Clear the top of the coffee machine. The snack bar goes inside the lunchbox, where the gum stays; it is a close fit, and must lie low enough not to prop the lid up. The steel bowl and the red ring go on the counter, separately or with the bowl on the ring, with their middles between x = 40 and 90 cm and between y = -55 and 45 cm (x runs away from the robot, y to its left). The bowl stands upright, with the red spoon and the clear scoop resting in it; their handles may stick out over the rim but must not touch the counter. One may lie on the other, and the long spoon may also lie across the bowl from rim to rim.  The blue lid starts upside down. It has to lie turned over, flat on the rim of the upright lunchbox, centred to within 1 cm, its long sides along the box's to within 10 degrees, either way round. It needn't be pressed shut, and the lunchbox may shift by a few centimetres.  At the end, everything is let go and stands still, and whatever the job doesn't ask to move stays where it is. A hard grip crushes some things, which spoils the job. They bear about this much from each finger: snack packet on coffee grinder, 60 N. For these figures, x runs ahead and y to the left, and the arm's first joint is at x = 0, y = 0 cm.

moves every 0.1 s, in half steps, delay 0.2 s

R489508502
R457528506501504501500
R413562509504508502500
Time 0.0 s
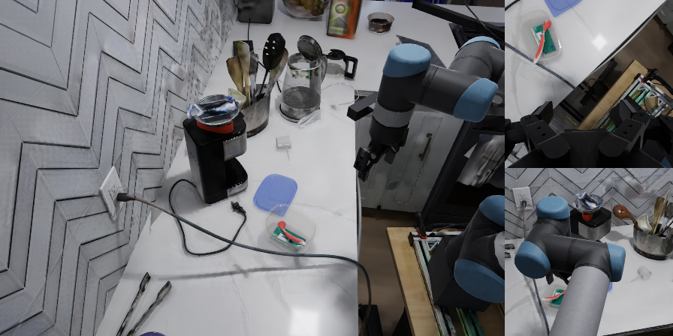C545 R571668414501600500580499560085

R365602503504512502500
R328646492507514502500
R306684471506518503500
R347656469506514503500
R354670449506514503500
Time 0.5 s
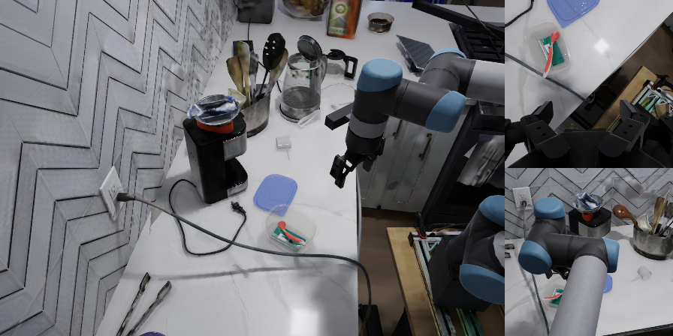C545 R557678415499600502583499556085

R371674436506514503500
R386672428504514504500
R411646435503512503500
R444604451501508501500
R470566467
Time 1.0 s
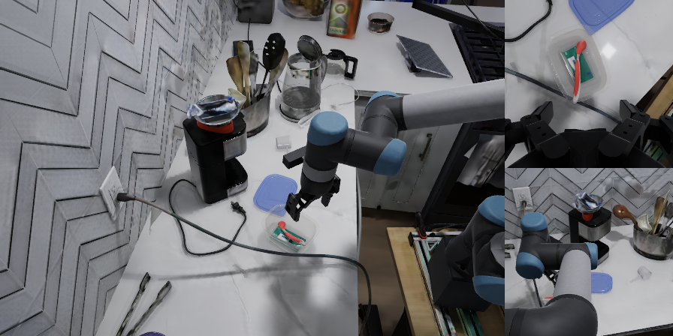C545 R534703408497600506587500550085

R488538481
R498522491
R502514496
R504510499
R504506499
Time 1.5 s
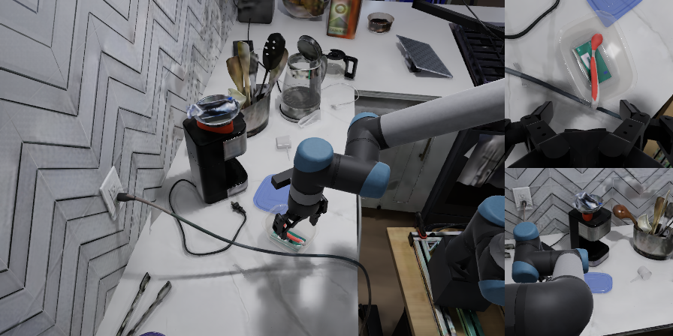C545 R528713403496600506588501547085

R503502500
hold
hold
hold
hold
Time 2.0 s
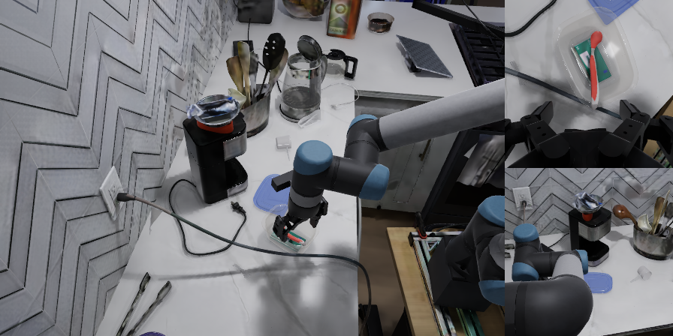C545 R528714403497600506588500547085

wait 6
R497506508493500501460
R498514515486500499460
R496524522477500499460
R496526522477500499490
R496530525473500497460
R496532525473500497465
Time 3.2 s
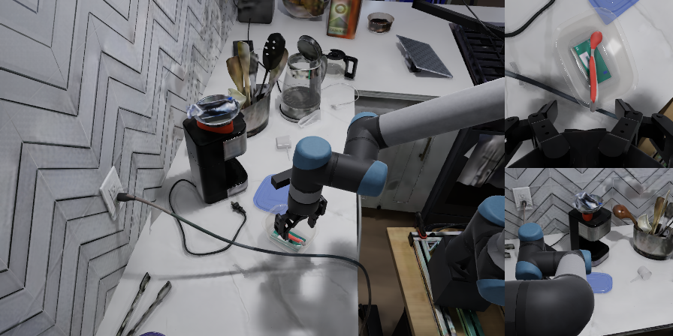C545 R528715405497600501588502547066

R496536528470500497479
R497534527473500497479
R497538524476502497487
R498542521479502498500
R496546517482502498500
